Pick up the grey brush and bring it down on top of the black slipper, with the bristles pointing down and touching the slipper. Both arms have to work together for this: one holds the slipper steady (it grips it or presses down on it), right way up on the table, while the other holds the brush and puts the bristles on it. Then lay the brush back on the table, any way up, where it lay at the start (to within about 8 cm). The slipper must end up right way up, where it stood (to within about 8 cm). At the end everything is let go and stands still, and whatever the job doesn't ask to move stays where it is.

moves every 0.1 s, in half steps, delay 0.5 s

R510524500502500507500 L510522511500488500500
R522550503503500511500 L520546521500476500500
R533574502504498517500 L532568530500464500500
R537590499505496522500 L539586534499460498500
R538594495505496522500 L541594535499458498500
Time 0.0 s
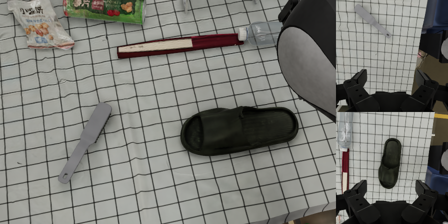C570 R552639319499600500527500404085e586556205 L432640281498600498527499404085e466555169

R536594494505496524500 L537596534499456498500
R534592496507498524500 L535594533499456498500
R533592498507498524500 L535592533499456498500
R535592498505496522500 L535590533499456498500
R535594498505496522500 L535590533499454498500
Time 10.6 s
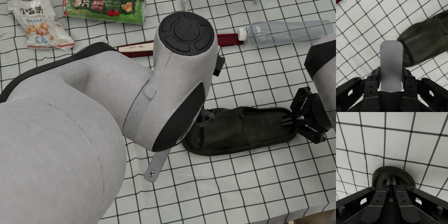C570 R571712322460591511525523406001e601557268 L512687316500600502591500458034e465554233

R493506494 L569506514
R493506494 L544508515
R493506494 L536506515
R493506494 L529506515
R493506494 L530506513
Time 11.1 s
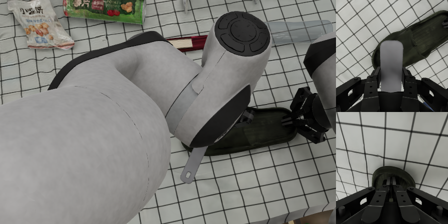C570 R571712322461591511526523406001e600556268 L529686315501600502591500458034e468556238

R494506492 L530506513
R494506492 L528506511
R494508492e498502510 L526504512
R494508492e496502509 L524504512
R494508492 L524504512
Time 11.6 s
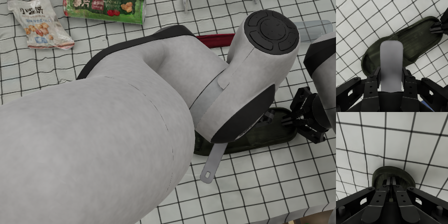C570 R571712322461591511526523406001e599556268 L536686316501600501591500459034e470558241

R494508492 L518506512
R494508492 L512506511
R494508492 L507506512
R494508492 L503506513
R494508492 L503506513
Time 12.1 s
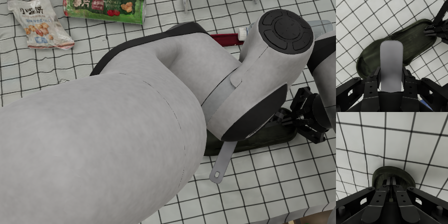C570 R571712322460591511526523406001e598556268 L540686315501600501591499459034e471559242

R494508492 L503506513
R494508492 L503506511
R494508492 L504504507
R494508492 L503504505
R494508492
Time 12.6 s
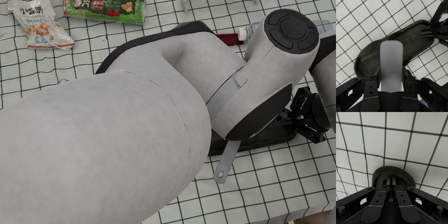C570 R571712322461591511526523406001e598556269 L541686316501600501591500459034e472560243

R494508492
R494508492 L499498498
R494508492 L499496498
R494508492 L499496498
R494508492 L499496498
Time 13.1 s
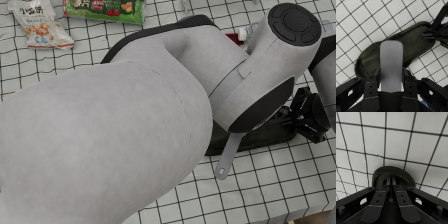C570 R571712322461591511526523406001e598556269 L541687317500600499591500459034e472561245

R494508492 L499496498
R494508492 L499496498
R494508492 L499496498
R494508492 L502514500
R494508492 L507532504
R494508492 L509544506
R494508492 L508552508
R494508492 L513544522
R494508492 L519534533
R494508492 L521522540
R494508492 L518516535
R494508492 L517514531
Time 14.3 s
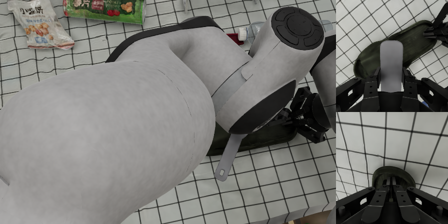C570 R571712323461591511526523406001e598556269 L541690316498600499591501458034e473562246

R494508492 L516516528
R494508492 L514516526
R494508492 L514516528
R494508492 L512516526
R494508492 L509516521
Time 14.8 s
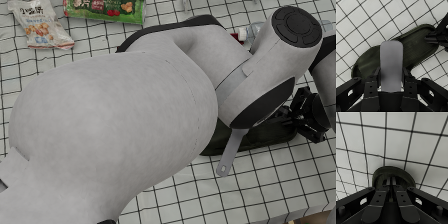C570 R571712323461591511526523406001e598556269 L543692320499600499591501459034e474565250

R494508492 L506516516
R494508492 L505516512
R494508492 L504514509
R494508492 L502512507
R494508492 L502510507
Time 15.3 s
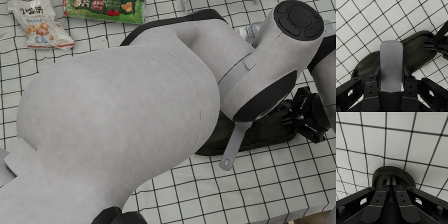C570 R571712323461591511526523406001e597556269 L545693323500600500591500459034e475567252

R494508492 L502510507
R494508492 L503508505
R494508492 L503508505
R494508492 L501508504
R494508492 L501508504
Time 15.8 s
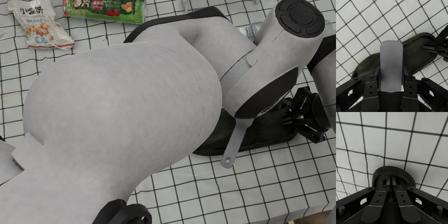C570 R571712323461591511526523406001e597556269 L545693324499600499591500459034e475568253

R494508492 L501508504
R494508492 L501508504
R494508492 L501508502
R494508492 L501508502
R494508492 L501508502
R494508492 L501508502
R494508492 L495482503
R494508492 L489454502
R494508492 L461452499
R494508492 L433452494
R494508492 L407460484
R494508492 L392468472
R494508492 L386474462
R494508492 L389478459
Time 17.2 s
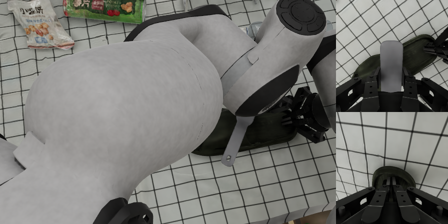C570 R571712323461591511526523406001e597556269 L545692326500600500591501459034e475567252

R494500492 L393478458
R494492492 L394480460
R494484490 L394480460
R494478490 L394480460
R496472491 L394480462
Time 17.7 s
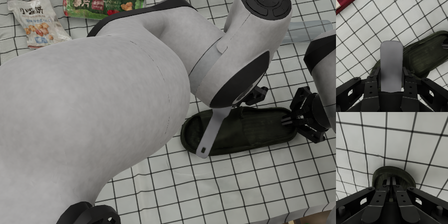C570 R571712323461591511526523406002e597556269 L529690328498600499591501459034e470564250

R504466493 L394482462
R512462493500502498540 L396482463
R520462493501502494540 L396482461
R527462490502502492540 L398482461
R528464486500502492540 L398484461
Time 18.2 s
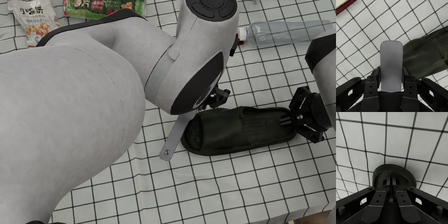C570 R570711322458590511525523406002e596555268 L513691327498600498591501458034e465560245

R531466483500502492540 L398484463505500497490
R532468479498502491540 L400484464505500497490
R532470477498502491540 L400484464505500497490
R533472475498504491535 L402484464505500497490
R533472475498504491526 L402490462505498497490
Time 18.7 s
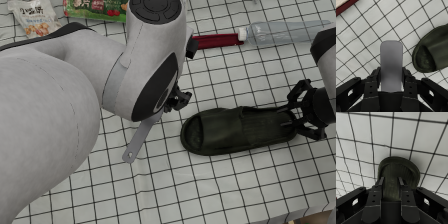C570 R569706324456589511525524406032e585552263 L493691325499600498591500458034e460557240

R533472475498504491517 L404496463505498497490
R534472477498504491507 L414514463505498497490
R532472479498506493500 L424530465
R530474478498506493500 L446548467
R526476477498504493500 L466558471
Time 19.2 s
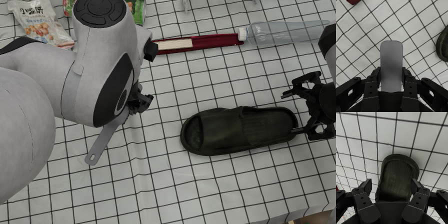C570 R570701323456589511526525407077e573550258 L475692324499600498591500458034e457555237

R524480479496504493500 L481558477
R522480478496504493500 L490552481
R522480477496504493500 L495542485
R522482477496504493500 L497532487
R523482475494504492500 L498522489
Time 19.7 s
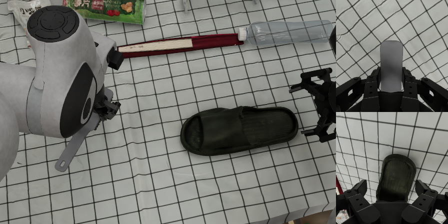C570 R573697323456589512526525407085e563549254 L461698322499600498591500459034e453556239

R523482475494504492500 L498516491
R521482472494504492500e427516470 L500510492
R523482473494504492500e427518470 L499510494
R524482471492504490500 L499510494
R525482471492506490500 L499510494
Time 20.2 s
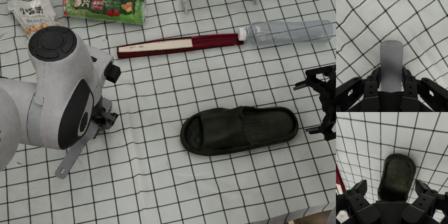C570 R574694323456589513526526407085e558550251 L460708320500600498590499457034e451559245

R525488473492506492500 L499506496
R523492473492506492500 L499500496
R519498472492506492500 L499496496
R517500473491506494500 L499496496
R517500473491506494500 L499496496
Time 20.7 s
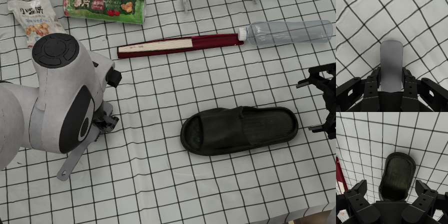C570 R574691323456589513526527407085e553551249 L460711320500600498590499457034e451561247

R516500475491506494500 L499496496
R515498479493506494500 L499496494
R514498485495504495500 L500496492
R512498493 L500496490
R507498498 L498496489
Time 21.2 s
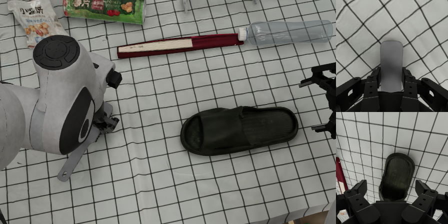C570 R575690322456589513526526407085e550552247 L460712320500600498590500457034e451561248

L498496491
L498496491
L498496491
R497502503 L500496492
R497502503 L499496496
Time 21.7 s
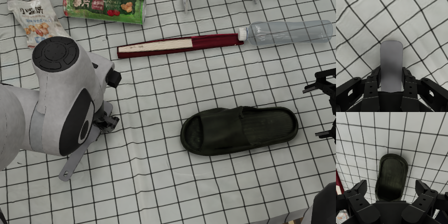C570 R577690319459591511525522406085e547553246 L460712320500600500591500458034e451562248

R497502503 L499496498
R497502503 L500496502
R497502503 L499496504
R497502503 L499496504
R499500506 L499496504
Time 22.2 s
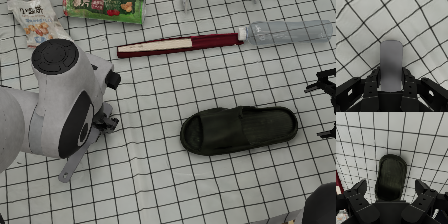C570 R578689319459591511524522406085e546553245 L460712319500600500591500459034e451561248

R499500506 L499498504
R501500506
R501500504
hold
hold
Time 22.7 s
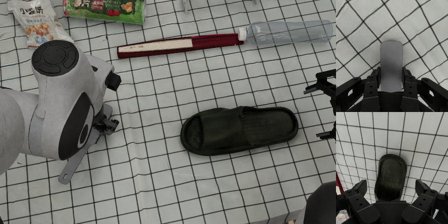C570 R577690319459591510524522405085e546553246 L460712319500600500591500459034e451561247

L500500502500500500514
L500500502500500500512
L500500502500500500512
L500500502500500500506
hold
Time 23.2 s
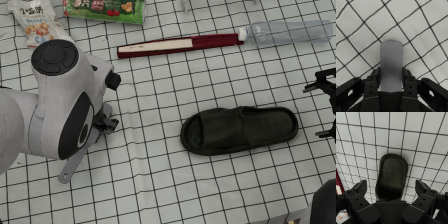C570 R577690320458590511524522406085e547553246 L460711319500600500591500459034e451561247

hold
hold
hold
hold
hold
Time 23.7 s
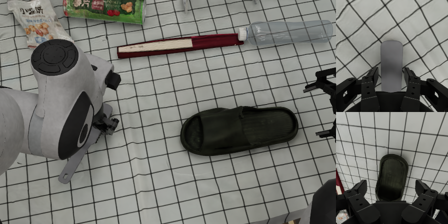C570 R577690320459591511525522406085e547553246 L460711319500600500591500459046e451560246

hold
L500472500500500500520
L500444500500500500520
L500416500498500500537
L503396497499500498528
L505388495499502498519
L506388491500504498510
L509422488
L510456486
L510486484
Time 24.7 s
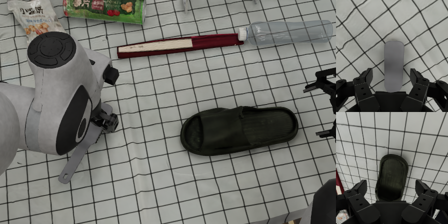C570 R577690320459590511525522406085e547553246 L459703320499600500591501460075e452558241

L509504481497502495500
L509508481495502495500
L508506485
L504502493
hold
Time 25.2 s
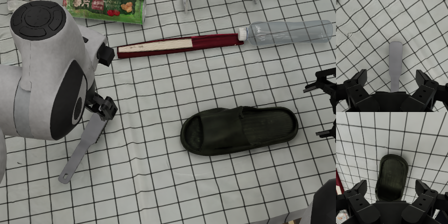C570 R577690320459590511525522406085e547553246 L459688322497600502591503459085e455552230

L501496502
L500496502
L500496502
L500496502
L500496502
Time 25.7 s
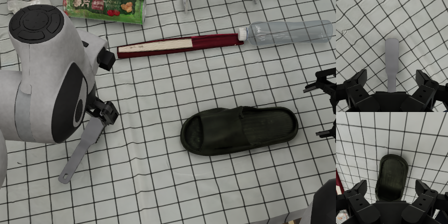C570 R577690320459591511525522406085e547553246 L460690319500600499591500458085e455552230

hold
hold
hold
hold
hold
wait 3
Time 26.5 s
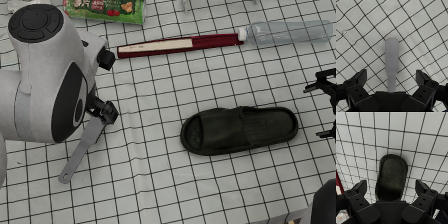C570 R577690320459591511525522406085e547553246 L460689319500600499591500458085e455552230

hold
hold
hold
hold
hold
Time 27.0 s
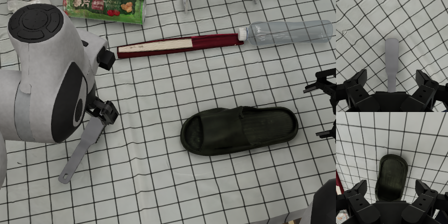C570 R577690320459591511525522406085e547553246 L460689319500600499591500458085e455552230

hold
hold
hold
hold
hold
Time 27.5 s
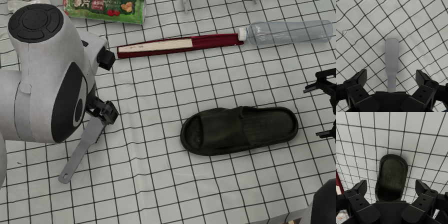C570 R577690320459591511525522406085e547553246 L460689319500600499591500458085e455552230

done
